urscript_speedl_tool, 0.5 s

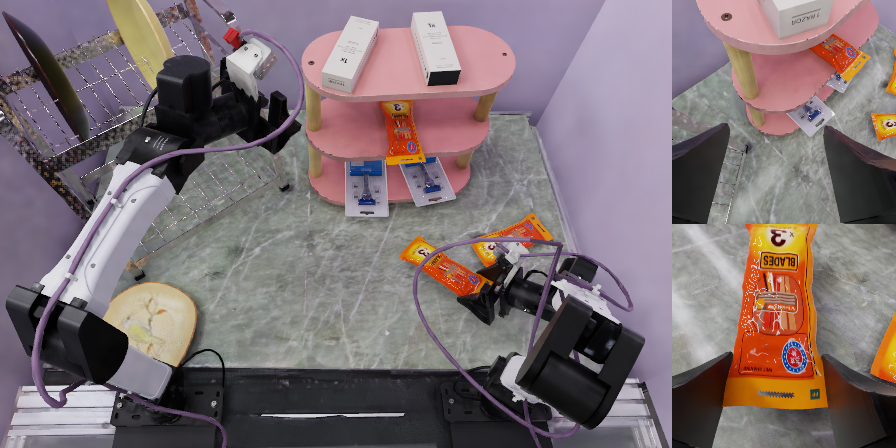R 290 888 396, -73 39 56, 62 4 78, 73. L -88 585 575, 66 27 70, 73 -1 -69, 79. Camera 958, 1 85 52, 100 -1 0

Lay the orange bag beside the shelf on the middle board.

speedl(in_tool([-0.001, 0.001, 0.000, 0.00, 0.01, -0.01]), a=5) # right
rq_move(160) # right
speedl(in_tool([0.000, 0.000, 0.000, 0.00, 0.00, 0.00]), a=5) # left
rq_move(22) # left
